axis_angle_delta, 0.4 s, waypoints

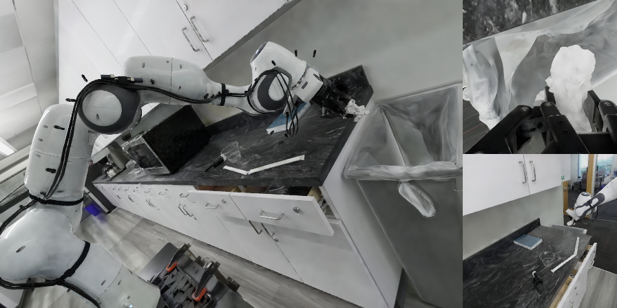R 783 -348 82, 44 -24 -86, 87 -13 48, 35. Camera 120 -692 382, 50 81 -30, 62 -58 -53

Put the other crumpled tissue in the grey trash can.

position: 1.7 -4.3 -4.7; rotation: -0.24 -0.74 0.63 2.7; gripper: 0.0
